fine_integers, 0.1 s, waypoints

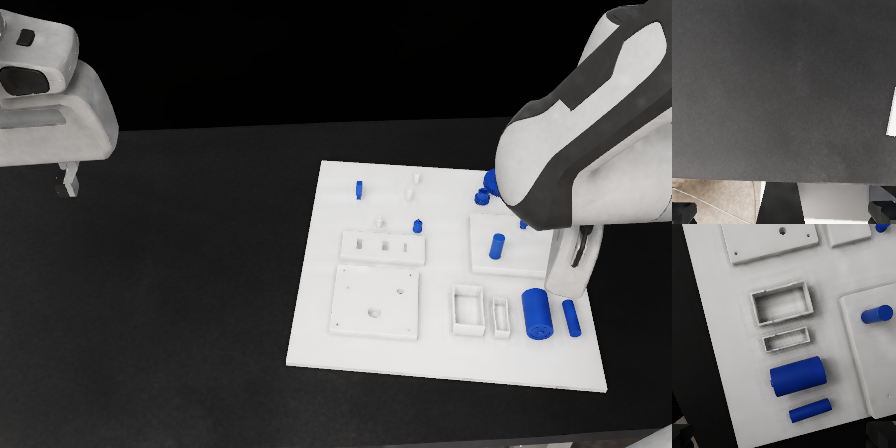R 354 -287 160, 2 1 -100, 91 -41 1, 78. L 334 247 316, 1 0 -100, 2 -100 0, 78. Camera -121 3 710, 70 -6 -71, -8 -100 0
35431,-28699,16029,26383,17023,282,7800,33428,24749,31631,31365,329,92,7800

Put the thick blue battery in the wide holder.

37009,-29577,9906,24004,20304,32,7800,33428,24749,31630,31365,329,91,7800
